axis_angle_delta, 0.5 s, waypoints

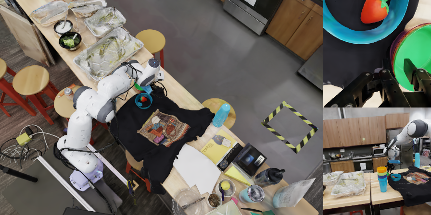R 649 77 75, 0 19 -98, 3 98 19, 29. Camera 19 -553 1449, 36 29 -89, 64 -77 1

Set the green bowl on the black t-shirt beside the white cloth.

position: 0.2 -0.2 -0.3; rotation: -0.95 -0.18 -0.27 1.2; gripper: 3.0
